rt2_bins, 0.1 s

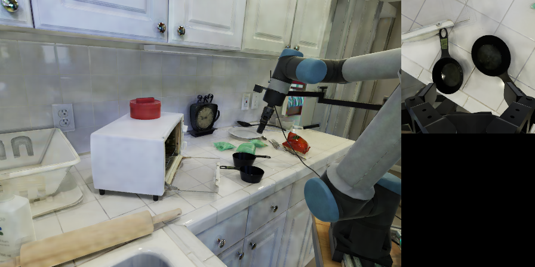R 363 -145 185, 23 11 -97, 7 -99 -9, 85. Camera 237 750 433, 37 -88 -30, -91 -41 6

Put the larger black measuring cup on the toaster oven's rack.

0 126 120 121 125 123 139 0
